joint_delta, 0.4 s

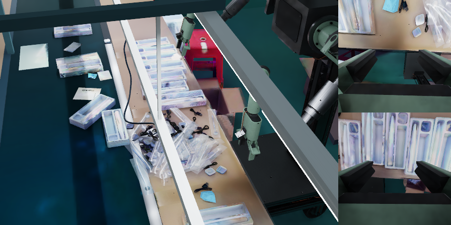R joints 117 -72 -65 -118 26 134 6, 501 -447 185, 26 1 -96, 1 -100 -1, 75. L joints 49 82 -88 -109 -32 143 -38, 501 446 199, 1 -1 -100, 1 -100 1, 75. Torso joints 672. Base. Head 0 32. Camera 1154 1573 1363, -22 -76 -61, -96 28 0

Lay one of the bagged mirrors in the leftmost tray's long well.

B520501500
